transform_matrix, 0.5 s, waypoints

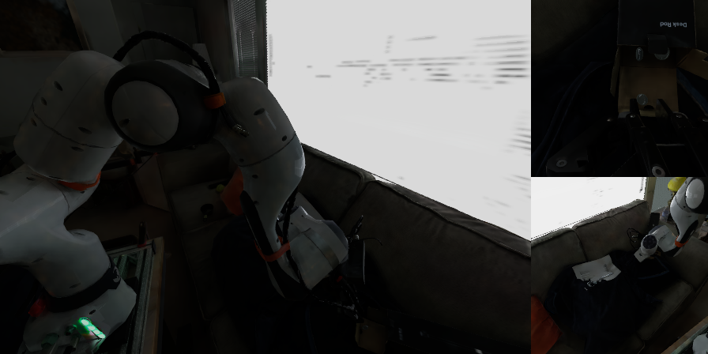R 627 -201 366, 44 -44 -79, -68 -73 3, 25. Camera 282 -447 969, 29 84 -46, 94 -34 -2
matrix: 0.588 -0.682 0.435 0.627 -0.525 -0.731 -0.436 -0.201 0.615 0.027 -0.788 0.366; gripper: 0.025

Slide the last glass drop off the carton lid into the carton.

matrix: 0.495 -0.799 0.341 0.640 -0.624 -0.600 -0.500 -0.218 0.604 0.035 -0.796 0.354
